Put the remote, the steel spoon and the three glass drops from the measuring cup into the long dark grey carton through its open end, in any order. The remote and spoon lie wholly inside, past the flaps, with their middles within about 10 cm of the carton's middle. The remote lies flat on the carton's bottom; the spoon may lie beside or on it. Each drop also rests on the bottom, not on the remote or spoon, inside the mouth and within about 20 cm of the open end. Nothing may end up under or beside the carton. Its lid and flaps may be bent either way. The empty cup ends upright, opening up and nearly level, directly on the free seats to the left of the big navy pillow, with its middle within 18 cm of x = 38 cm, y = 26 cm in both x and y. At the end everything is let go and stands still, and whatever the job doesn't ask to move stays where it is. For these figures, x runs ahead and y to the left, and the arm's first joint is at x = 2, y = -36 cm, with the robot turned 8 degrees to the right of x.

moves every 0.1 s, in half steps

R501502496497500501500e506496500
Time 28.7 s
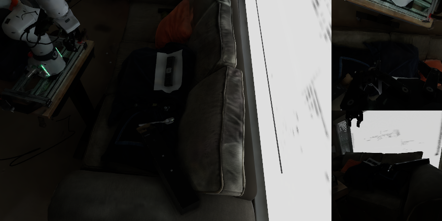C557 R399693473502598522505478597088e292611514

R505506480489498507500e520488503
R509512461476494515500e547476504
R520518435459488526500e580460506
R537522416446484534500e616448506
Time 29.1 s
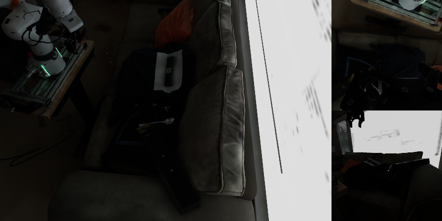C557 R399695468495599510502490600088e297608514

R560526404438476540500e650442501
R587532405434466543500e680442492
R620542416434456545500e704452479
R653558436439444542500e719466465
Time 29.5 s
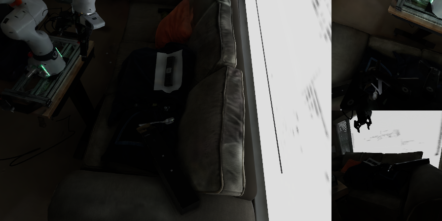C557 R410700456477593472481524595088e318602514

R686582469447434539500e729484449
R712606509459424533500e730504435
R732630558473418523500e721526422
R672600553487444513500e661528439
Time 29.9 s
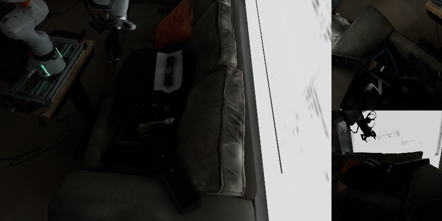C557 R438714459481579442441538571088e347601507

R671608586498442506500e648540432
R680610621507436498500e639554423
R697614671516428491500e638568412
R645588638518450491500e605556428
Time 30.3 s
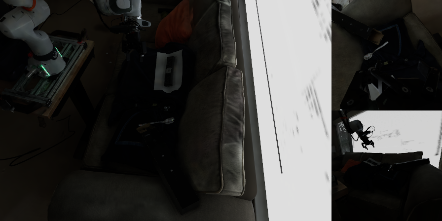C557 R462730478502580440420537547088e366607499

R638578657525454488500e598564424
R638558672532456481500e589570420
R643540695536454474500e584578417
R630520695541460474500e577580418
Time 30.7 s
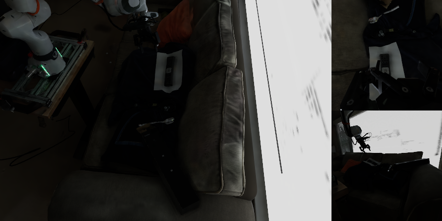C557 R481738506523586454413539529088e379615489

R611502669540468476500e562574424
R589490630534478480500e547564436
R564488583526488486500e532548450
R539492545518494491500e520532467
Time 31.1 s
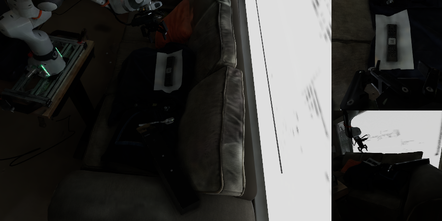C557 R493737525536589470413543524088e385623482

R523496520511498493500
R514496507506500496500
R509494503
R509492503
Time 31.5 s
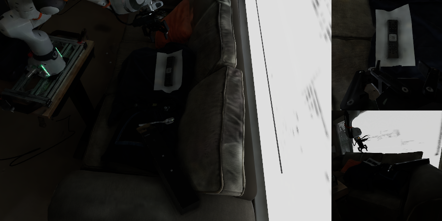C557 R494738526536589473413543524088e387625480

R508492503
R506494500
R504498499
hold
